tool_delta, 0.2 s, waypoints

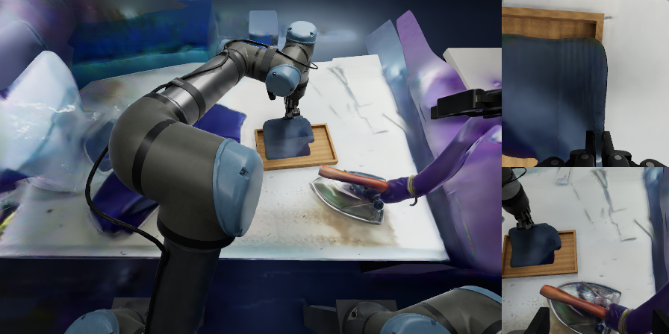R 359 333 284, -1 87 50, 100 1 1, 88. L 129 684 578, 0 100 0, -16 0 99, 9. Camera 771, -1 88 47, 100 1 0

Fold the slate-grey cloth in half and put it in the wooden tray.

L502500501500500500491
